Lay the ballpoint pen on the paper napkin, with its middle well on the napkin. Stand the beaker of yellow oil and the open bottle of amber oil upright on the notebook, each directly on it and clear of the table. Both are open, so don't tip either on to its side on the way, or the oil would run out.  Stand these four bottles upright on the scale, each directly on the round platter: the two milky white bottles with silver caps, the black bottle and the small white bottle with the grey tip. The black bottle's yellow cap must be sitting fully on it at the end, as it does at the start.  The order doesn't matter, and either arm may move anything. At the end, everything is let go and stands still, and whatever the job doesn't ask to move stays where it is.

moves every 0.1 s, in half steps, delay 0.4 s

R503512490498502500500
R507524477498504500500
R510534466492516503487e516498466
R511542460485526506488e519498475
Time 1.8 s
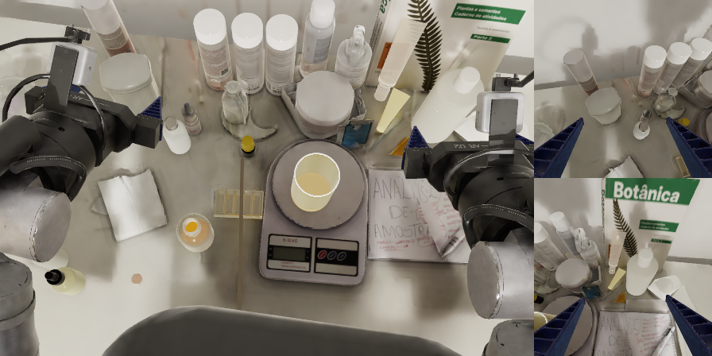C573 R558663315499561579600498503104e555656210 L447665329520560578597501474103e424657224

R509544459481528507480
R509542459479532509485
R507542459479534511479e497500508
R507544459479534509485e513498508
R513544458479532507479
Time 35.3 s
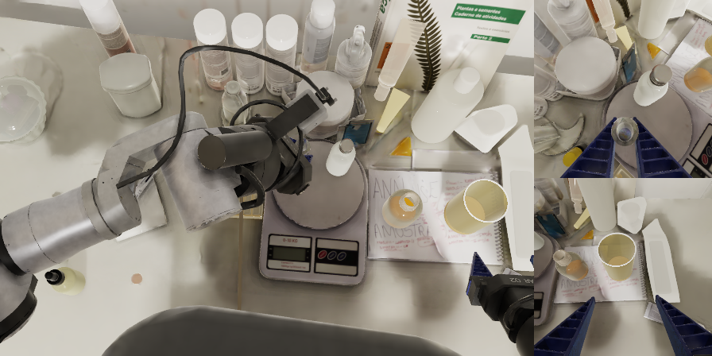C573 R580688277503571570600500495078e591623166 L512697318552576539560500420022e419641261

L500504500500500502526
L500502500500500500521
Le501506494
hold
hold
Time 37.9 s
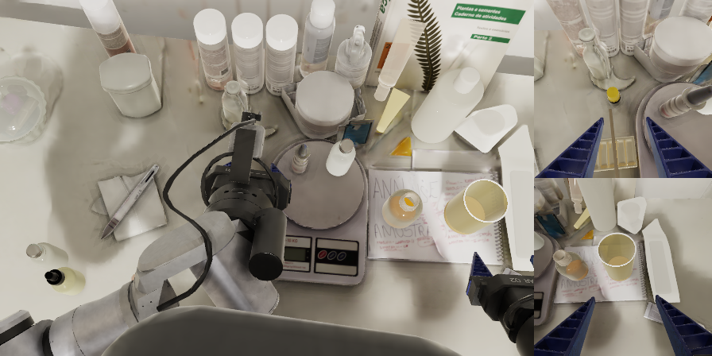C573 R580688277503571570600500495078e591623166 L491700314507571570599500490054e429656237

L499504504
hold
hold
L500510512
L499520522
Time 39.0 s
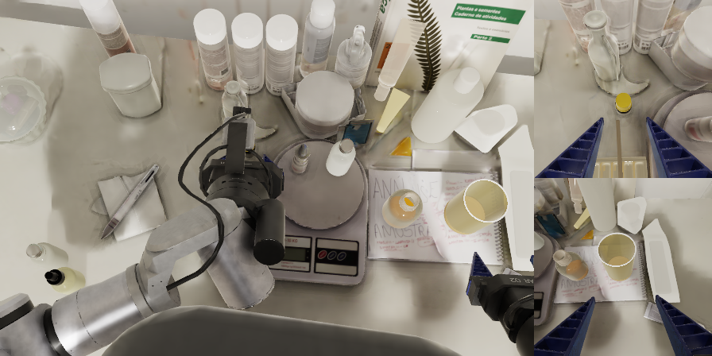C573 R580688277503571570600500495078e591623166 L488710322504571571600499495054e429654242

L503506506500500500460e498492518
L500502502500500500460e494490519
L502500502500502502469
L502500500500500502477
L502500498500500500477
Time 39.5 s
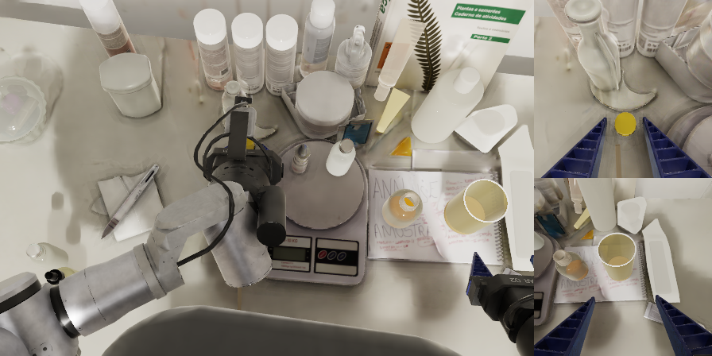C573 R580688277503571570600500495078e591623166 L488716328503571571600499496039e431652247

L504500498500502500477
hold
hold
hold
L500484498
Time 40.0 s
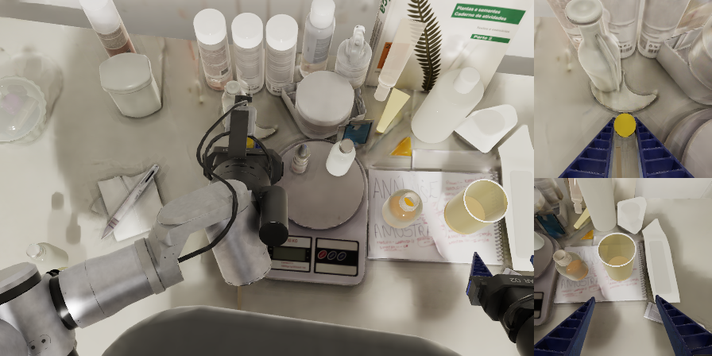C573 R580688277503571570600500495078e591623166 L488716329503570571600500496024e430651249

L500466498
L503442479500502498490
L503426461500506498490
L510422440502522498490
L515420428502536498490
L534440419500542498490
L552456421500542498490
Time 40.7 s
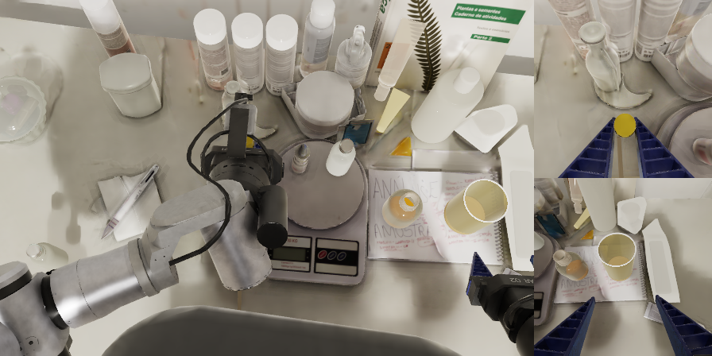C573 R580688277503571570600500495078e591623166 L488708325504571570600501494024e427650249

L573490428500544500490
L585512441502544500490
L597520467500542500490
L603518489500540500490
L595514516502526500490
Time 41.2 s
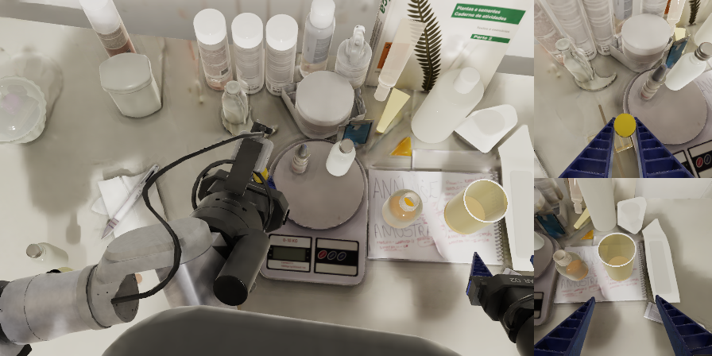C573 R580688277503571570600500495078e591623166 L497693306528571565592500461024e416648248

L582518528500514502490
L551528524e549504506
L522540515e527508490
L503540508
L500530502
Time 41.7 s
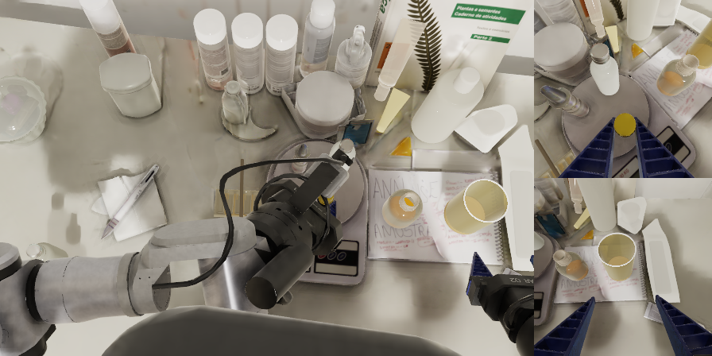C573 R580688277503571570600500495078e591623166 L522697301548571552574500433024e424647254

L500520500
L498514500
L500508500500498498525
L500504500500498498525
L500502500500500500520e500492512
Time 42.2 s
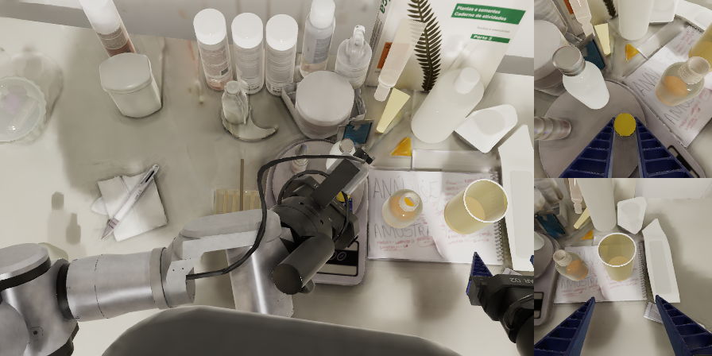C573 R580688277503571570600500495078e591623166 L527705304548571552573500432024e431648254

Le500492514
hold
hold
hold
hold
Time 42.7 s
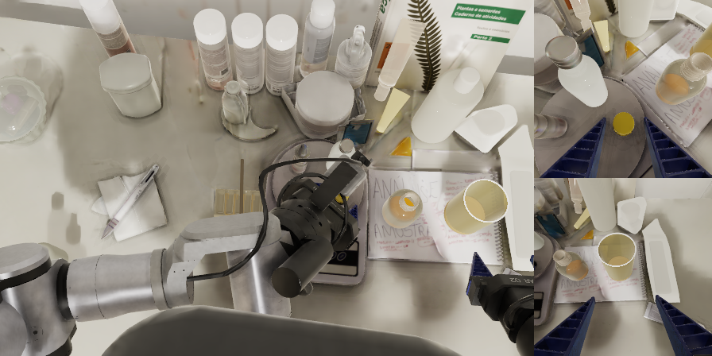C573 R580688277503571570600500495078e591623166 L527706303548571552574500432048e431648254

hold
hold
hold
hold
L491488489
L481476480
